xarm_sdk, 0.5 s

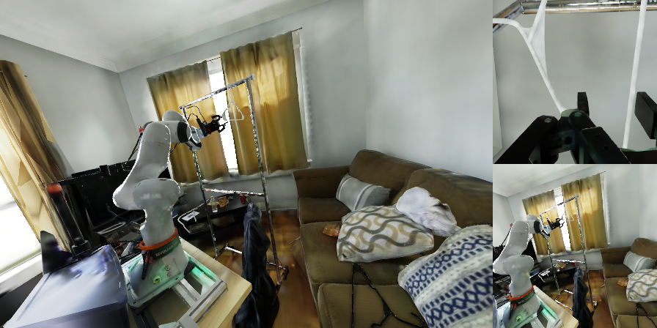R 662 211 1133, 40 -88 25, 11 -23 -97, 42. Camera -145 -663 1023, 72 67 -20, 64 -74 -18
arm.set_servo_cartesian([661.5, 210.9, 1133.3, -75.4, 0.4, -155.3])
arm.set_gripper_position(423)

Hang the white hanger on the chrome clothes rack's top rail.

arm.set_servo_cartesian([639.8, 198.4, 1133.4, -75.4, -0.4, -155.7])
arm.set_gripper_position(429)
